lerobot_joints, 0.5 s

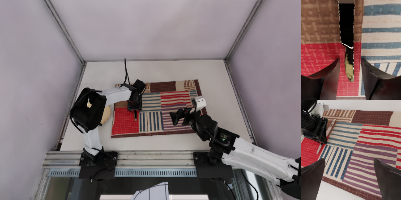R joints 57 33 21 -3 29 23, 201 -126 192, 87 44 -23, 38 -89 -25, 84. L joints -34 110 68 -37 -9 -33, 295 121 19, 24 2 -97, 2 -100 -2, 34. Camera -124 2 860, 51 3 -86, 0 -100 -3
{"right_j1.pos": 57.3, "right_j2.pos": 33.4, "right_j3.pos": 20.6, "right_j4.pos": -2.9, "right_j5.pos": 29.5, "right_j6.pos": 22.6, "right_grip.pos": 100, "left_j1.pos": -33.5, "left_j2.pos": 110.3, "left_j3.pos": 67.9, "left_j4.pos": -37.4, "left_j5.pos": -8.8, "left_j6.pos": -33.1, "left_grip.pos": 41}

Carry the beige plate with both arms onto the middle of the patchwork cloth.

{"right_j1.pos": 56.2, "right_j2.pos": 52.6, "right_j3.pos": 24.9, "right_j4.pos": 9.7, "right_j5.pos": 23.5, "right_j6.pos": 27.5, "right_grip.pos": 52, "left_j1.pos": -33.0, "left_j2.pos": 98.8, "left_j3.pos": 64.9, "left_j4.pos": -37.9, "left_j5.pos": -8.3, "left_j6.pos": -32.0, "left_grip.pos": 40}
